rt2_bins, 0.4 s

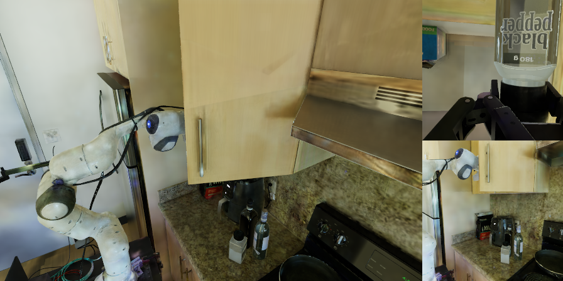R 539 -36 741, 95 22 -20, -23 97 -3, 53. Camera 78 -812 1056, 41 81 -42, 89 -46 0

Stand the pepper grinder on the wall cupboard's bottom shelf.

0 159 109 184 128 128 110 218
